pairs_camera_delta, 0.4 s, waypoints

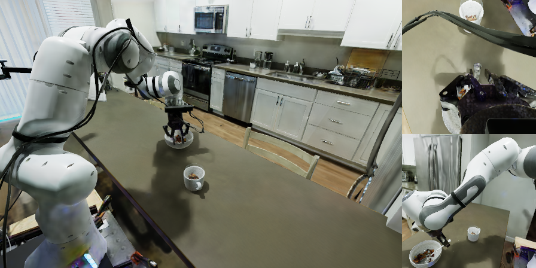R -116 41 998, 11 99 4, -95 12 -29, 40. Camera 617, 2 -87 -49

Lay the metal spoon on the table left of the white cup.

position x=+2 y=+6 z=+7 rotation rx=+1.3 ry=+0.3 rz=-0.4 grip=-1
